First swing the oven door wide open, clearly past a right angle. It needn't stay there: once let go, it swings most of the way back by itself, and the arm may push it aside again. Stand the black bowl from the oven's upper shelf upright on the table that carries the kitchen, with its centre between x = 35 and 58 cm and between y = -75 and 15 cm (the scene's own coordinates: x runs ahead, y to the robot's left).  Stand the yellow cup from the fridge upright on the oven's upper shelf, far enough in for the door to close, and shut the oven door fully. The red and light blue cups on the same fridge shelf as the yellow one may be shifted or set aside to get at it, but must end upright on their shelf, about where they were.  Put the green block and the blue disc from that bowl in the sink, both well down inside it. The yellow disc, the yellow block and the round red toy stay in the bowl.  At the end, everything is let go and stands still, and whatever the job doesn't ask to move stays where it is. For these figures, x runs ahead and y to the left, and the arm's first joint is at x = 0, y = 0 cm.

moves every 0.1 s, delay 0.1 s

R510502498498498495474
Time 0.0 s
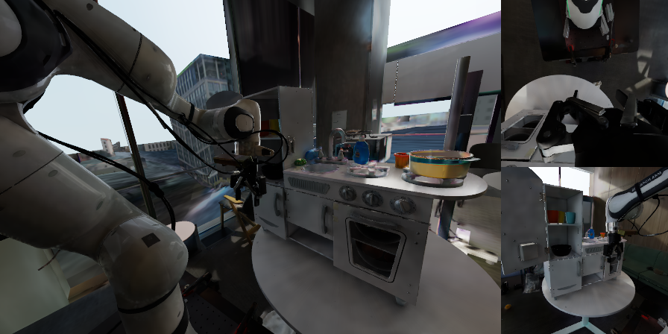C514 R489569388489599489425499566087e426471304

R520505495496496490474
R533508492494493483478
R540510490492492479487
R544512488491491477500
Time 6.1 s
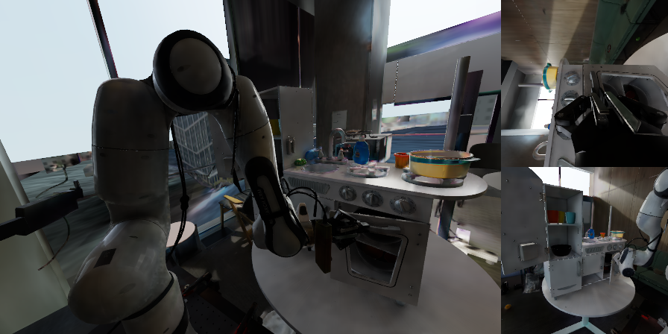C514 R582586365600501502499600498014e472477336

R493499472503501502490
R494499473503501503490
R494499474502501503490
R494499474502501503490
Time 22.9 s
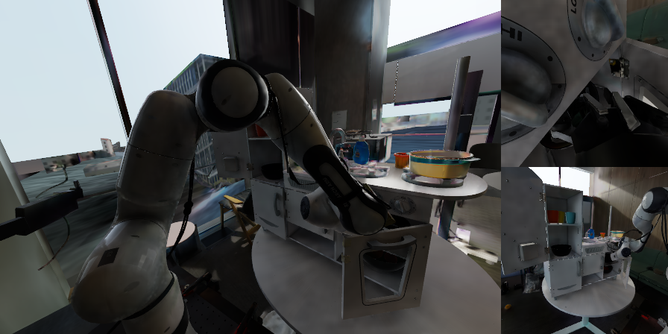C514 R613600372590542509491539409039e488488339

hold
hold
hold
hold
R500500500500500500460
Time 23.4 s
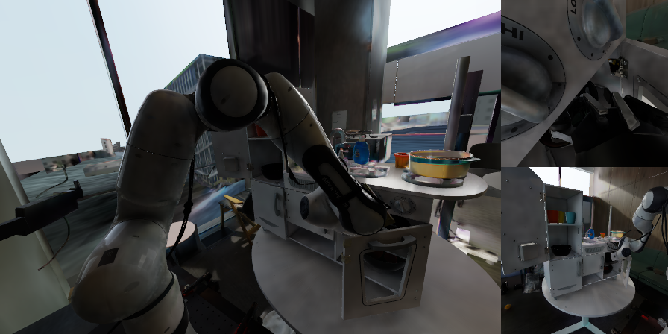C514 R613599372590542509491539408039e488487339

R500500500500500500460
R500500500500500500464
R500500500500500500473
R500501500500500500482
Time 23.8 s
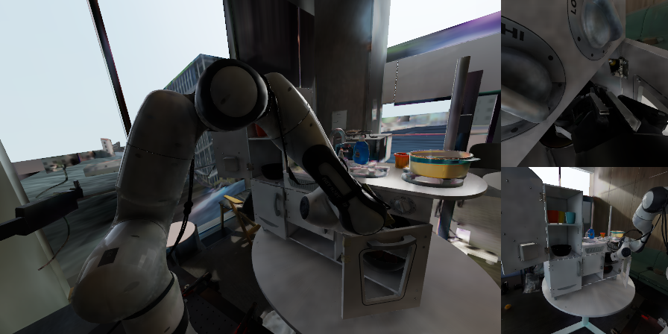C514 R613599372590542509491539408009e488487339

R500501500500500500490
R501500500500500500490
R501500500500500500491
hold
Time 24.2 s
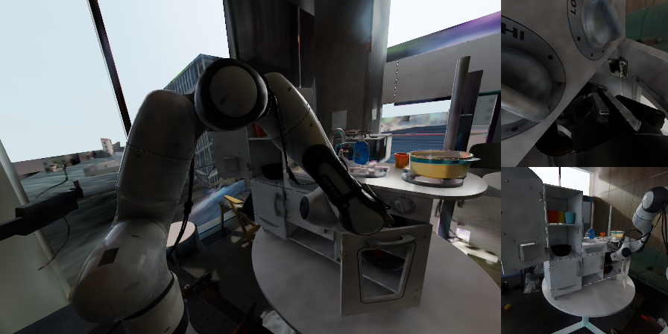C514 R613599372590542509491539408009e488487338

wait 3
R493498493
R485496486
R474495476
R465492469
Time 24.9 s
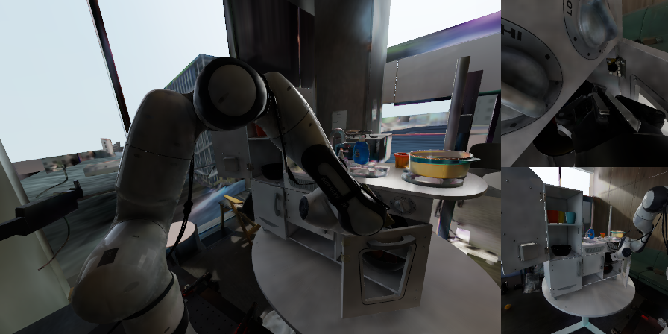C514 R611600370590543509490539408009e486486337

R466490470
R463489470502501498491
R461487472502502497491
R459486472502503496491
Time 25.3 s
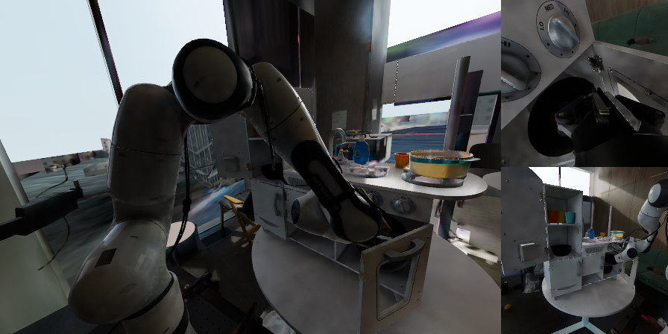C514 R601600360589545506488537408008e480481334

R469486481502502496491
R468486481503503496491
R467486480503504496491
R462486477503505496491
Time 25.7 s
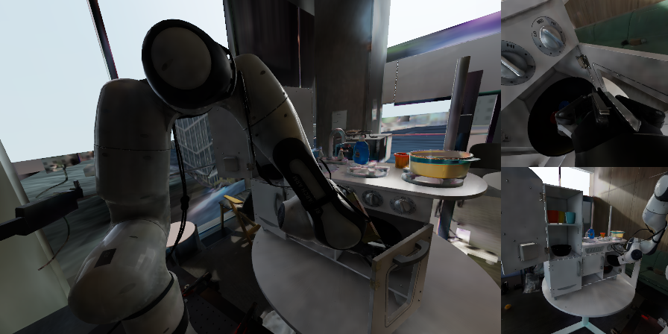C514 R591599354590544503485537408008e473477331

R468487480502505497491
R464486484502505496491
R461486488502506496491
R455486490502506496491
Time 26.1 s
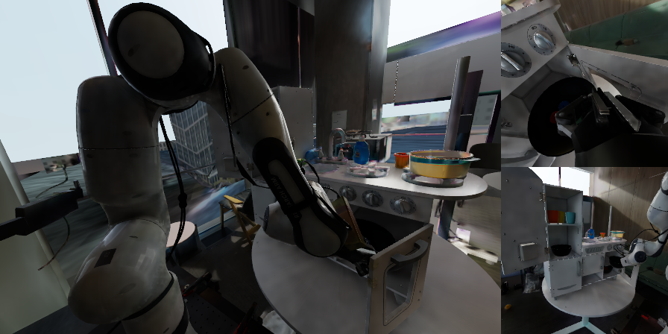C514 R580599348589545499480538410008e466474329

R463486494501504496491
R462486502501503496491
R461486508500503495491
R457487513500503495491
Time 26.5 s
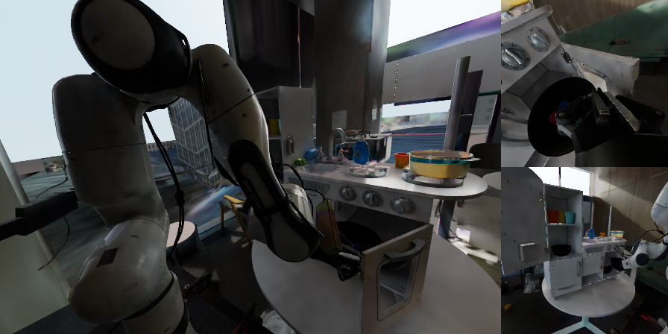C514 R568600346589545495475538411008e458471327

R465487512500502495491
R465488514500502496491
R465489514500502496491
R462491518500503496491
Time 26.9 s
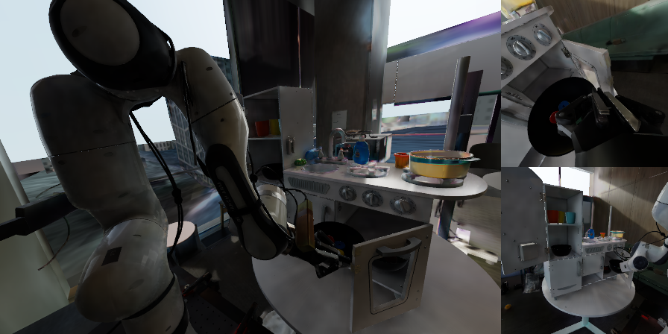C514 R556601350589545491472538412008e452470327

R469491516500502495491
R470495518499501496491
R470500518499501496492
R468504521499502497492
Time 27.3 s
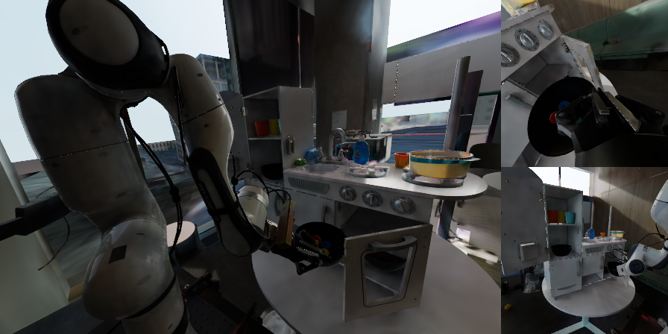C514 R545603354588545488469537413008e448469328

R475502519499501497492
R477508521498500498492
R479516522498500498492
R478523524498501499494
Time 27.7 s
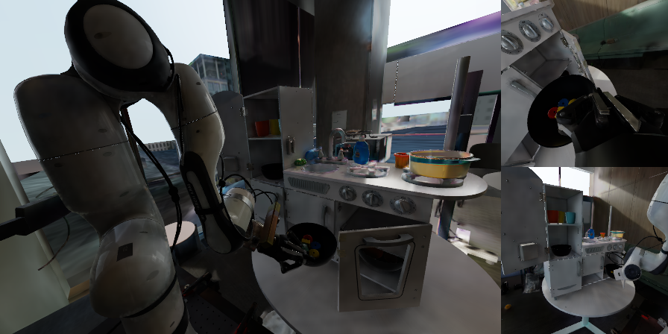C514 R535606358588545486467536412005e448469331

R483521523498501499494
R486526525499501499494
R489530528499501500494
R489536531
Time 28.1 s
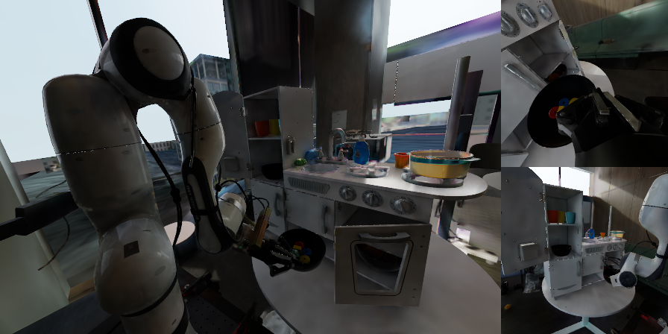C514 R528613362587546483466531411005e453472338

R493532529500501500494
R492535530500501500494
R491538530500501500494
R489542532500501500494
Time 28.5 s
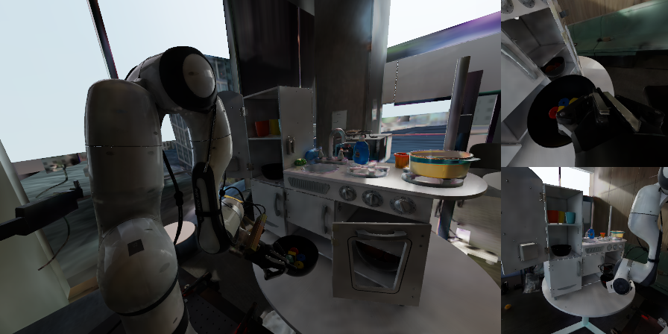C514 R524623366586548481465527410005e462477348

R491535529
R492539527501501500494e535536539
R493542526501502500494e535540539
R494545524
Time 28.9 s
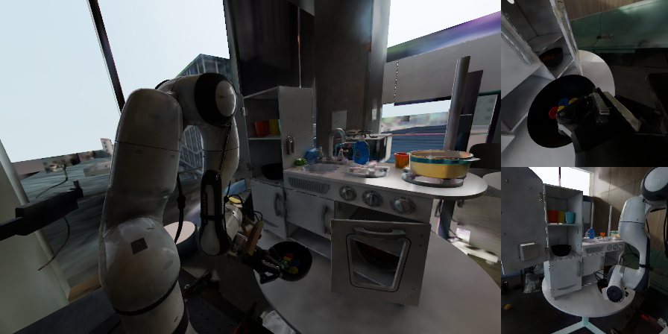C514 R519633371585549480464524410005e470484358

R496540521501502499494
R497539518
R499535517502501498494
R499531517503501498494
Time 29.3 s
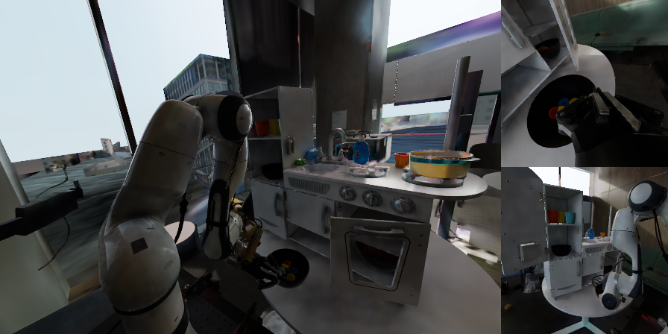C514 R517643373583550477462521410005e477493365

R501526516503500497494
R502522515503500497494
R503518515504499497494
R504516514504499497494
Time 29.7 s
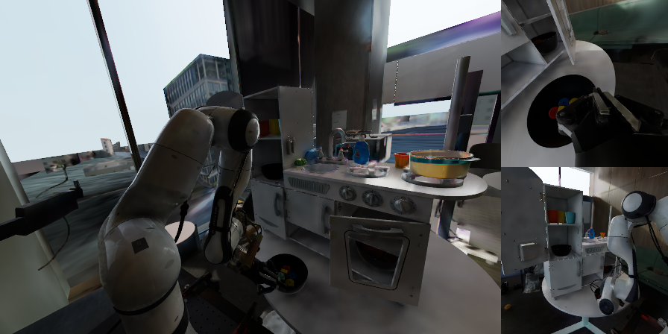C514 R516650374583551476461521410005e480499370

R505514514504499497494
R505513513504499497494
R506513513504498496494
R506511513504498496494
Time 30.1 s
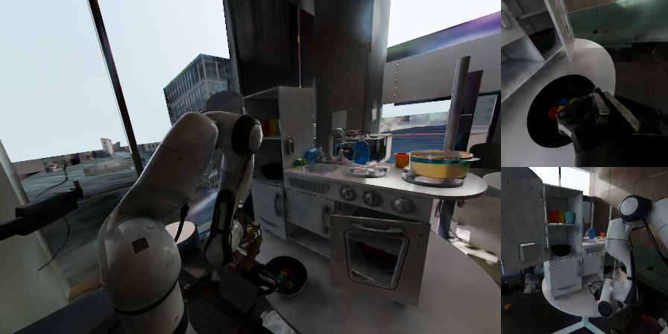C514 R516652375582551475460521411005e482503371

R506509513504498496494
R506507513504498497494
R506505512504498497494
R506504512504498497495
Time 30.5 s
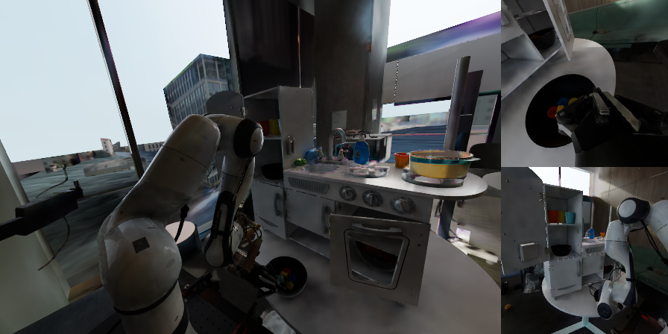C514 R516654375583550475460521411005e482504373

R506504512504498497495
R505504510503498498495
R503503507502498498495
R501503504
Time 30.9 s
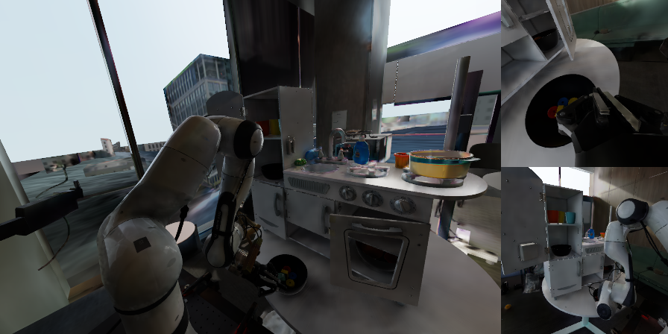C514 R517654378584549478462524411005e482505374

R500503501
R499503500
R499502500
R499502500
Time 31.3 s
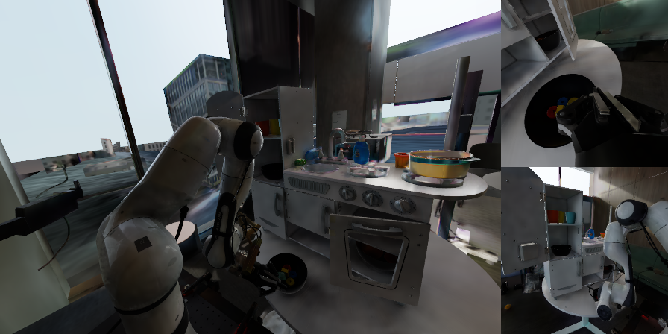C514 R517654378585548479463525410005e482506374

hold
hold
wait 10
R499477500500500501535
R499453500500500501535
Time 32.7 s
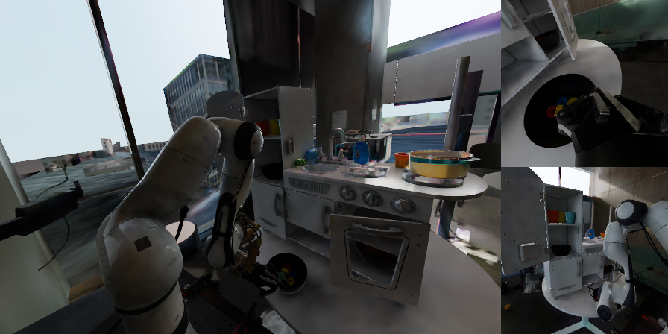C514 R517654378585549479463525411006e481504373

R500453499500500501533
R501456495499501499524
R500465490498502498515
R498474488498502498507
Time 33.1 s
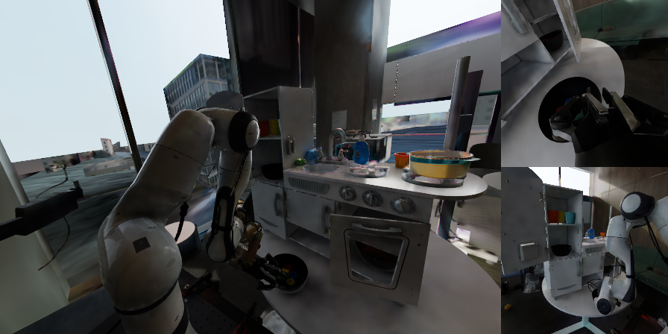C514 R518648381584551481464526410040e479499370

R497480488498502498500
R497482489498502498500
R499483491498502498500
R501485495
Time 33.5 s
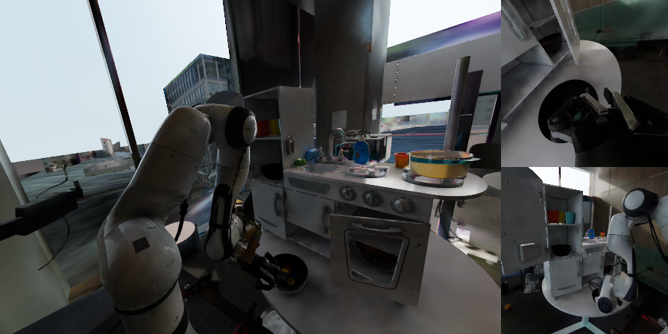C514 R517645379584551479463525411040e478496368

R502489498
R502494499
hold
R501502500
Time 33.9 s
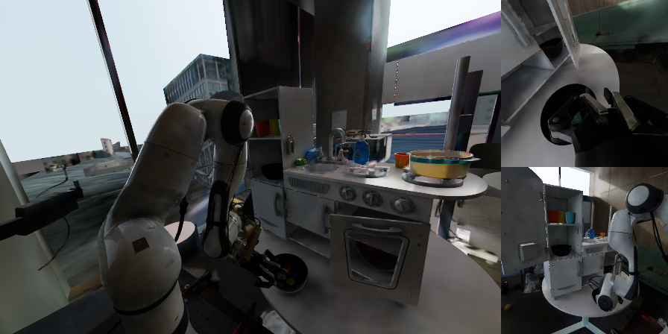C514 R517642378584549478463525411040e476494367

R500504501
R500504501
R500504501
R500504501
R500504501
R500504501
R500504502
R500503502
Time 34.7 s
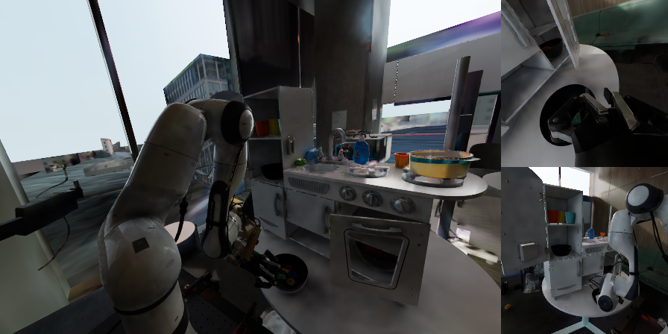C514 R517642377584549478463524410040e476494367

R501502503
R501501502
hold
hold
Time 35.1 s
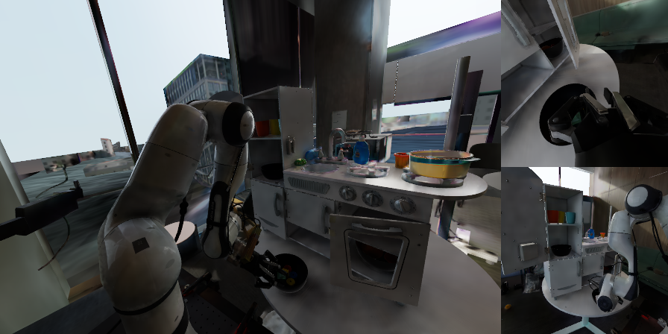C514 R517643378584549478463524411040e477494367

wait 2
R500499500e499498499
R501496501502502500500e498496497
R502492502503506501500e497492493
R503487503506510501500e494487488
R504480505508515502500e491481483
R504474508511518503500e486475477
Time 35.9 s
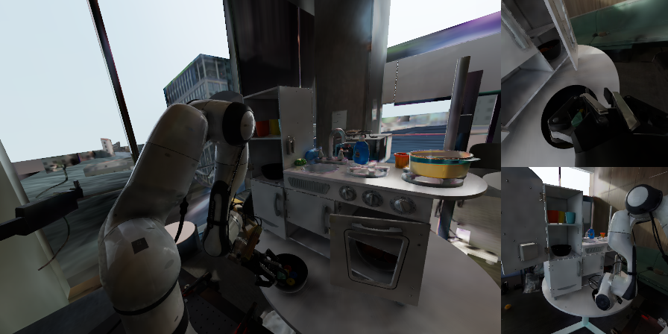C514 R518641378583549473456527414040e476493366

R503468512514521504500e481469472
R503463517517522504500e477466468
R502458521520524505500e473464464
R501453527523525506500e468463461
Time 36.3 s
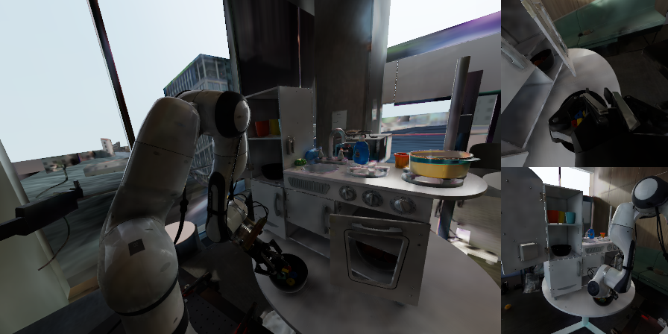C514 R519633383574556462437538432040e473487360

R500448533526525506500e464463459
R501442540529525506500e459465458
R501436547532525505500e454467458
R501429553535524505500e450470459
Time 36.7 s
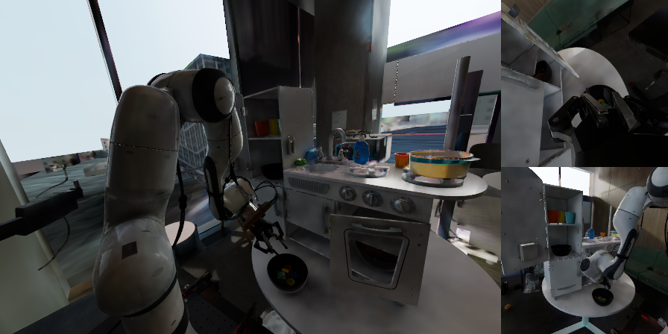C514 R519620394559571461419548465040e464478350

R502422559537522504500e446473460
R503413563539521502500e442477461
R504404565541519500500e439481463
R505396566542517499500e437486465
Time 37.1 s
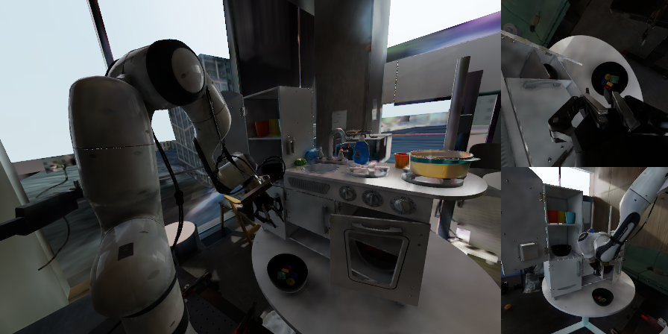C514 R520597414548585478414550507040e450472340

R506389564542515497500e434490469
R506384559542514496500e433495473
R504380554541512494500e433500478
R501377549540511492500e433504481
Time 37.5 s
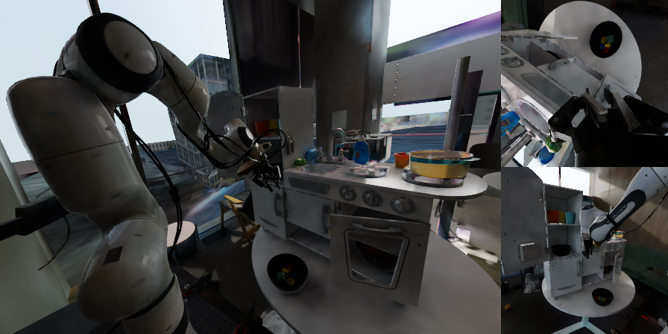C514 R521565435547588509419540542040e434469333

R497376542538509491500e435508485
R494378536537508490500e437511489
R491383529534507490500e440514492
R489389522532506489500e444517496
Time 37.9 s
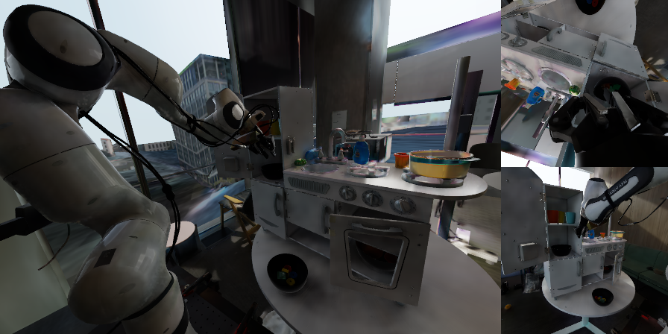C514 R520530449555575537426523563040e418471329

R487398517529505489500e448518499
R486407512526504489500e453519501
R485418508522504490500e458518503
R486429504519503491500e464517504
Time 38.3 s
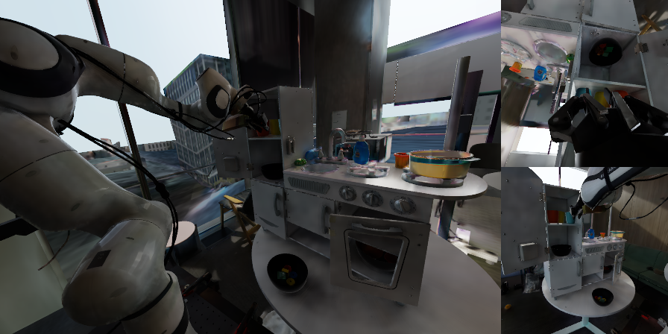C514 R515502456562557554430509571040e406475328

R489441502515503491500e470516505
R492454500512502492500e476513505
R496467499508502494500e483510505
R500478498505501496500e489507504
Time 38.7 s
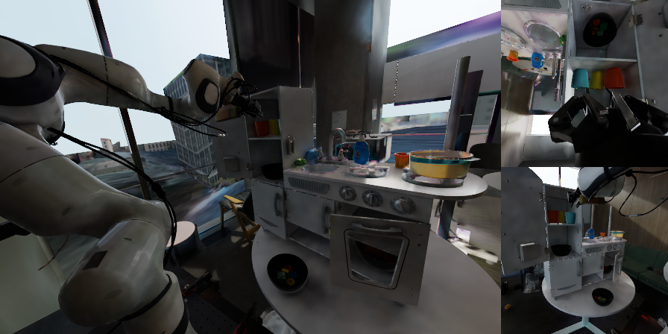C514 R510489457566546560432503573040e399478329

R502485498503501496500
R503488498502501497500
R503489498501500497500
R503489498501500497500
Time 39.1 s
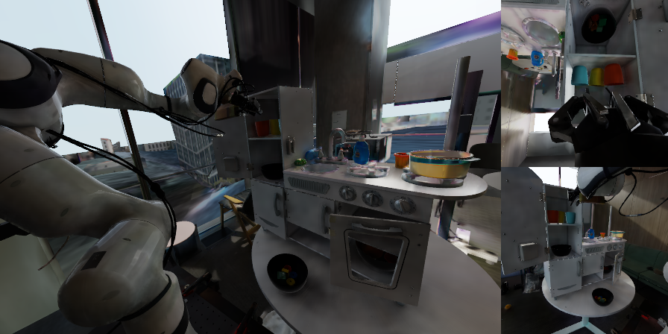C514 R510488457566545560432502573040e397479329

R503489498501500497500
R502490498501500497500
R501493499
R500497499
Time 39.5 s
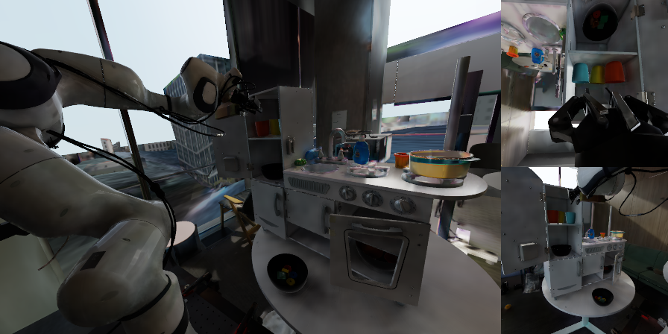C514 R511485456567542560432503573040e397480330

hold
hold
hold
hold
R505503514501501501486
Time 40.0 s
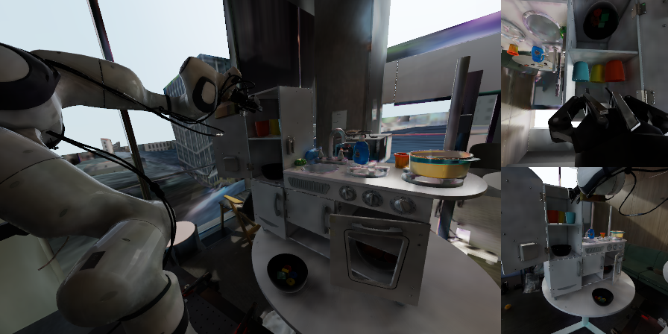C514 R511485456568542561432504573040e397480331

R509505527502501502486
R513507540503502503489
R517506548504502504500
R514502538503501503500
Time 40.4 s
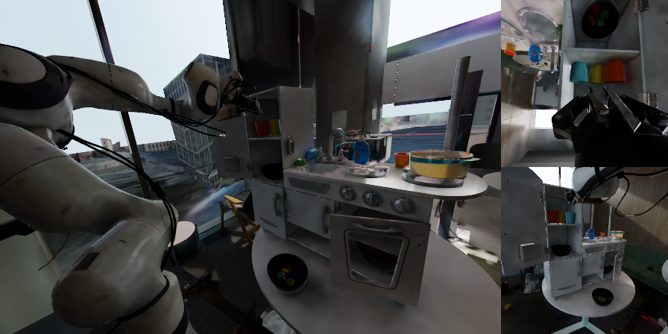C514 R513488464569542559433503575025e399480337

R514499539503501503500
R514498541504501503500
R509496533503500503500
R511496535504501503500
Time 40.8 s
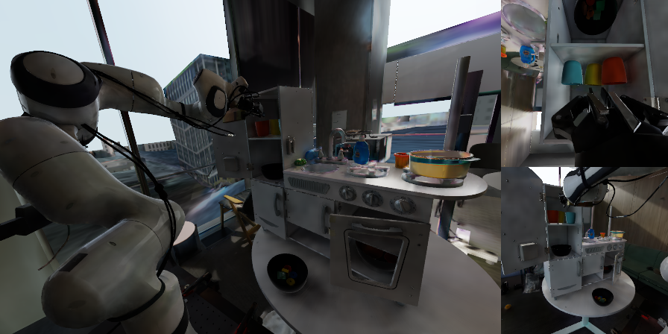C514 R517490474568542559434501575025e404480346

R511495535504501503500
R509494532504501502500
R510497528503500502500
R509498522503500501500
